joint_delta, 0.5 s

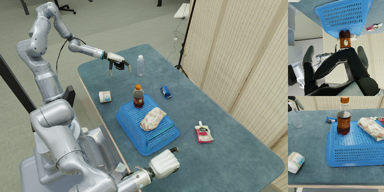R joints 6 -65 3 -94 -84 81 -14, 340 -396 167, 32 56 -76, 91 4 42, 103, tips -41 70 135, -47 164 138, -44 86 82, -52 85 64, -65 83 51. L joints -40 -51 -6 -108 78 46 -20, 387 193 203, -13 -88 -46, 98 -18 7, 102, tips 34 65 136, 48 157 141, 48 82 96, 54 78 73, 64 80 57. Camera 89 -647 946, 33 60 -73, 88 -48 0

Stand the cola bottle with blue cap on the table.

L269443459460163430647500
